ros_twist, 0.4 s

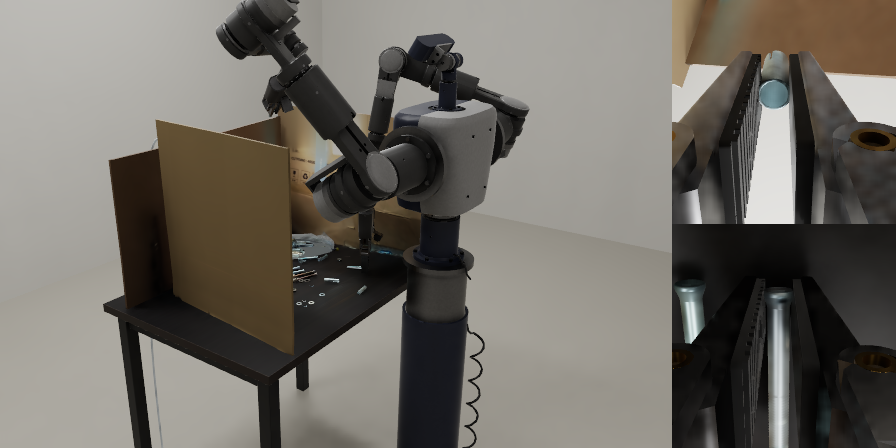R 338 -166 20, -2 5 -100, -47 88 6, 9. L 510 58 543, 68 -50 -54, 43 87 -26, 10. Camera -712 1445 870, 55 -76 -34, -81 -59 0

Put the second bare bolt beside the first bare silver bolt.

right_twist: {linear: {x: 0.001, y: 0.000, z: -0.001}, angular: {x: 0.01, y: 0.01, z: 0.00}}
right_gripper: {position: 0.027}
left_twist: {linear: {x: 0.000, y: 0.000, z: 0.000}, angular: {x: 0.00, y: 0.00, z: 0.00}}
left_gripper: {position: 0.000}
